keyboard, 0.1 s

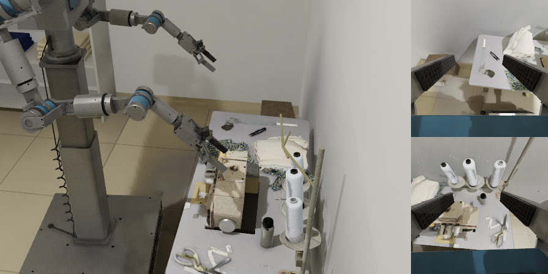R 70 993 1294, 73 68 -5, -7 0 -100, 92. L 46 1047 2101, 74 68 -4, -5 -1 -100, 93. Base. Camera 1335, 0 57 82, 100 0 0

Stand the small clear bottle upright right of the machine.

B 5 1 0.1
